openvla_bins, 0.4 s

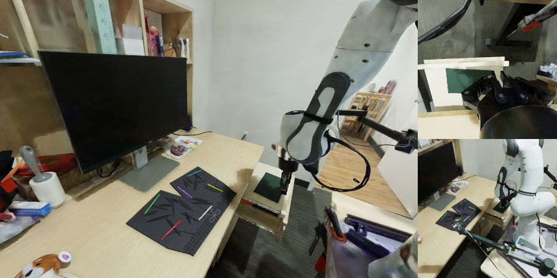R 326 220 715, 7 92 39, -53 36 -76, 20. Camera 526, 6 -89 -45

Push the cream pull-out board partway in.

176 171 148 122 130 120 62
